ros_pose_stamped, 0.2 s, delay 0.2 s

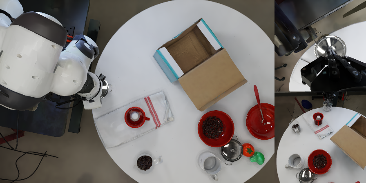R 281 -90 86, -1 0 -100, 46 89 0, 2. Camera 467 -125 1403, -1 4 -100, 98 18 0
pose: {position: {x: 0.2807, y: -0.0902, z: 0.0861}, orientation: {x: -0.235, y: -0.972, z: 0.000, w: 0.004}}
gripper: {position: 0.0023}

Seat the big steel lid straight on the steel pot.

pose: {position: {x: 0.2785, y: -0.0923, z: 0.0954}, orientation: {x: -0.225, y: -0.974, z: 0.003, w: 0.003}}
gripper: {position: 0.0000}
